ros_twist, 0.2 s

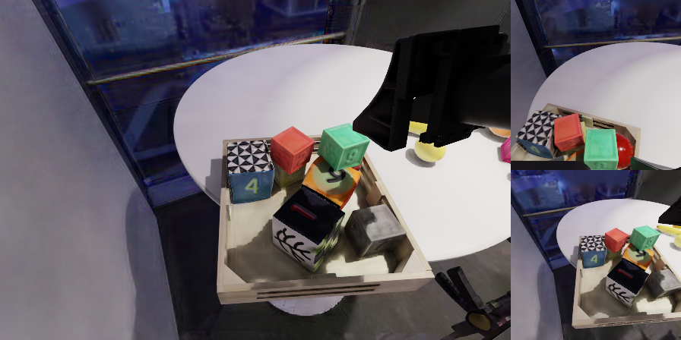R 452 274 193, 93 1 -38, -1 -100 -6, 74. Camera 279 527 380, 63 -26 -73, -40 -92 -2

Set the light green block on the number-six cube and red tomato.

twist: {linear: {x: -0.003, y: 0.000, z: 0.000}, angular: {x: 0.00, y: 0.02, z: 0.01}}
gripper: {position: 0.074}
